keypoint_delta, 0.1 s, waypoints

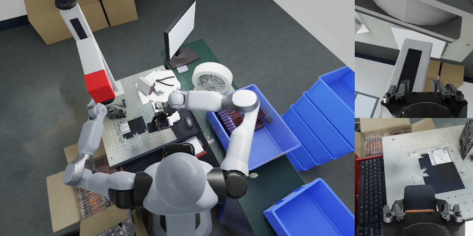R -163 1094 514, -53 84 -12, -22 1 97, 69. L -519 1068 789, -20 47 86, -89 27 -36, 45. Camera 1214, -1 89 46, 100 1 0

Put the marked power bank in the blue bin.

R531495499478492537496492458 L510506506505499502497501499
